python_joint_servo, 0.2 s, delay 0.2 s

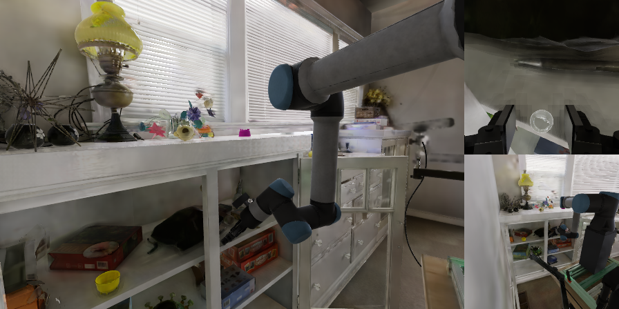R joints -206 5 83 -215 -63 -31, 695 -62 25, 68 18 -71, 24 -97 -1, 38. Camera 193 554 421, 61 -79 -11, -79 -61 -2
arm.servo_j([-3.593, 0.092, 1.441, -3.753, -1.095, -0.534])
arm.gripper.move(0.038)

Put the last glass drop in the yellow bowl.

arm.servo_j([-3.591, 0.098, 1.431, -3.749, -1.102, -0.535])
arm.gripper.move(0.000)
